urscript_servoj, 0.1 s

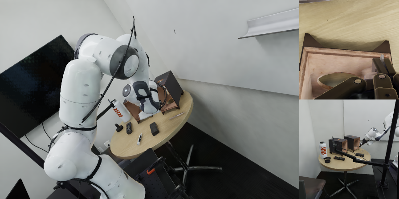R joints -17 48 58 -130 -129 161 84, 462 -357 108, 52 -30 -80, 50 87 0, 4. Camera -583 -255 579, 94 -8 -34, -26 -80 -54
servoj([-0.3038, 0.8433, 1.0128, -2.2638, -2.2448, 2.8015, 1.4744])
rq_move(244)

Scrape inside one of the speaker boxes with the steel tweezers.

servoj([-0.2517, 0.8802, 0.9628, -2.2413, -2.2183, 2.8012, 1.4346])
rq_move(255)
